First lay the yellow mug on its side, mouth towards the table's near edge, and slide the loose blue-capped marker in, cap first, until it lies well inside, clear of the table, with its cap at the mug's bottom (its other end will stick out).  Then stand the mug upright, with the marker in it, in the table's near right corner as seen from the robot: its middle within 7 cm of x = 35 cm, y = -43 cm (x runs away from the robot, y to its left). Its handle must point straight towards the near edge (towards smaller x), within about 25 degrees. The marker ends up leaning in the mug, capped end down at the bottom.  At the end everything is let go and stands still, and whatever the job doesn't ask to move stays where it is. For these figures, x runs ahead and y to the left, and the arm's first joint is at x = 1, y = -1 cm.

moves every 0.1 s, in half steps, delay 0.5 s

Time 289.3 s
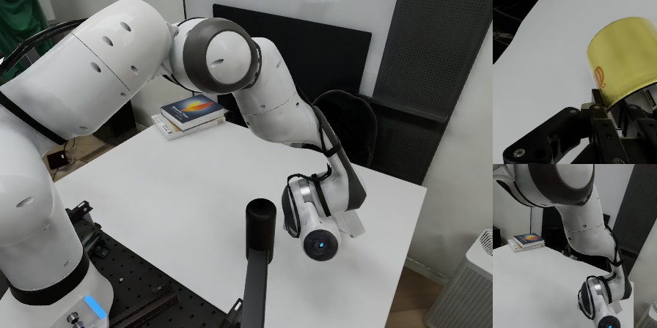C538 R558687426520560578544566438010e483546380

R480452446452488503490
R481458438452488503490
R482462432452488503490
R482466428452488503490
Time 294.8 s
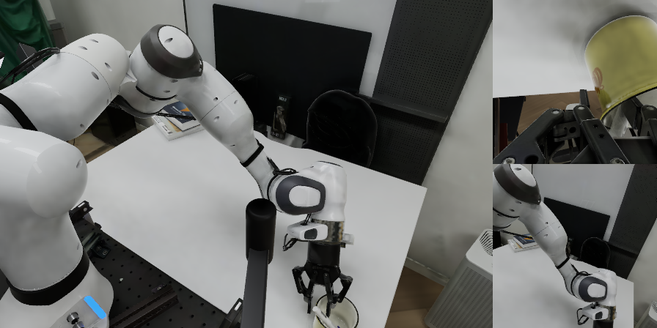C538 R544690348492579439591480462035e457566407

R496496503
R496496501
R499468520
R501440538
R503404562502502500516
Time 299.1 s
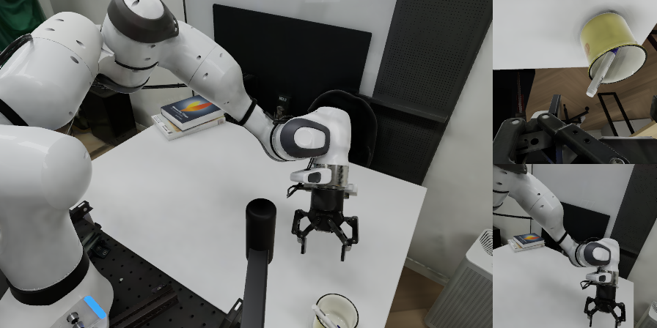C538 R546664366492579439590480462084e447552409

done
